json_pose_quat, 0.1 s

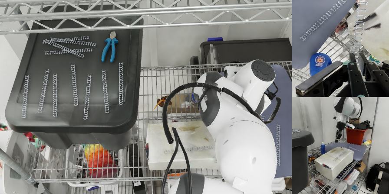R 719 -181 160, 19 22 -96, -74 67 1, 12. Camera 149 -4 1150, 54 7 -84, 4 -100 -6
{"arm": {"position": [0.719, -0.181, 0.160], "rotation": [0.131, -0.399, 0.905, 0.064], "gripper": 0.012}}

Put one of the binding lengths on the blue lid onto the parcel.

{"arm": {"position": [0.681, -0.105, 0.165], "rotation": [0.112, -0.613, 0.776, 0.091], "gripper": 0.000}}
